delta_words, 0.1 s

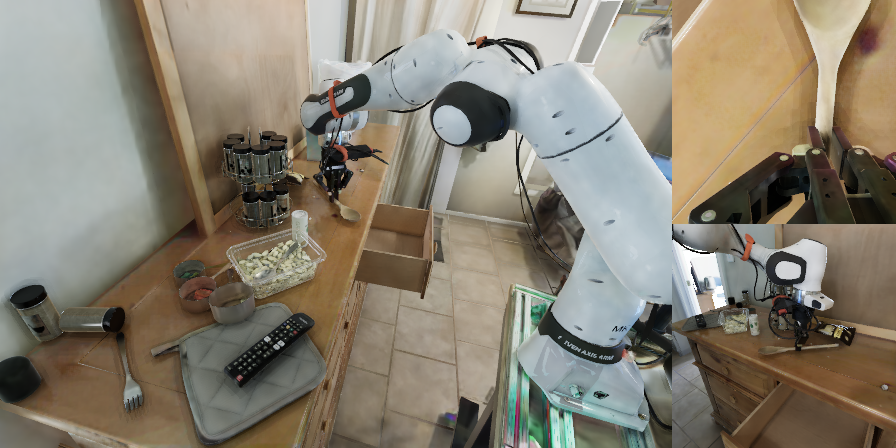R 17 485 928, 6 99 -13, -89 0 -45, 12. Camera 505, 3 53 85, 100 -5 0

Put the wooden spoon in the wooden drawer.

R right 24 up 26 away 5 cw 2 close 12
